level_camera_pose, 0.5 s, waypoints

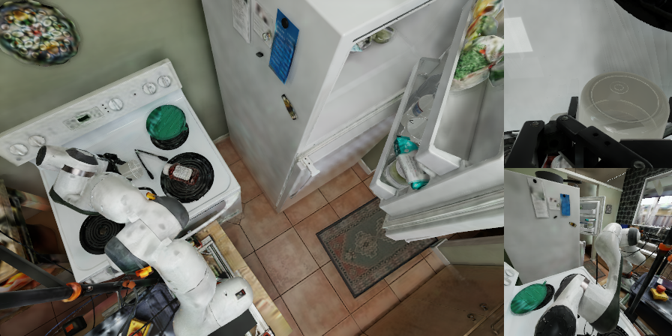R -556 1039 362, 35 92 15, -44 2 90, 87. Camera 1073, 0 94 35, 100 0 0
R361760341535592515456502590087

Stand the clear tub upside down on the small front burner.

R362761340534593516456501590048
